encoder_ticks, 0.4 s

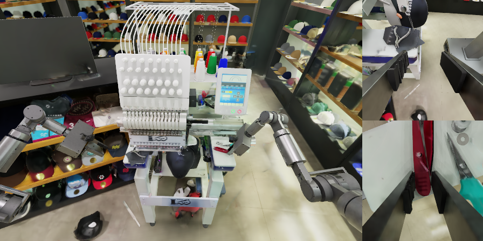R joints 146 -69 -98 -48 31 95 -58, 710 -283 16, 13 35 -93, 93 -36 -1, 21. L joints 43 53 -70 -74 -81 93 59, 620 377 119, -1 -74 -67, -100 1 0, 44. Torso joints 170. Base. Camera 58 -1 766, 78 0 -63, 0 -100 1
3714,1266,934,1498,2398,3128,1382,21,2536,2650,1256,1207,1131,3107,2719,44,170,0,0,2048

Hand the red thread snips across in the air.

3716,1267,934,1478,2398,3152,1390,0,2537,2650,1256,1207,1131,3107,2719,44,170,0,0,2048
